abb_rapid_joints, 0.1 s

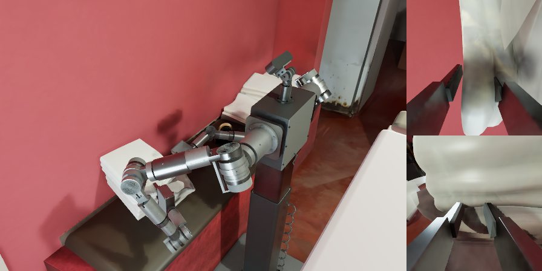R joints 134 -106 -124 -54 67 50 -59, 452 239 240, 18 92 -35, 98 -19 1, 25. L joints -157 -56 81 103 -116 109 -64, 390 414 274, 92 -39 0, 1 1 -100, 32. Camera -504 1268 1400, 49 -67 -56, -81 -59 0
T_ROB_R: MoveAbsJ [133.6,-106.1,-124.0,-54.1,67.1,50.1,-59.3], vmax, fine, tool0;
T_ROB_R: g_MoveTo 25.0;
T_ROB_L: MoveAbsJ [-157.4,-56.1,80.9,102.9,-116.3,109.1,-63.7], vmax, fine, tool0;
T_ROB_L: g_MoveTo 31.8;

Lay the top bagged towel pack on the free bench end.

T_ROB_R: MoveAbsJ [135.4,-105.6,-125.7,-55.6,67.2,50.5,-55.6], vmax, fine, tool0;
T_ROB_R: g_MoveTo 24.8;
T_ROB_L: MoveAbsJ [-158.9,-55.9,81.8,104.0,-115.7,109.2,-63.6], vmax, fine, tool0;
T_ROB_L: g_MoveTo 0.0;
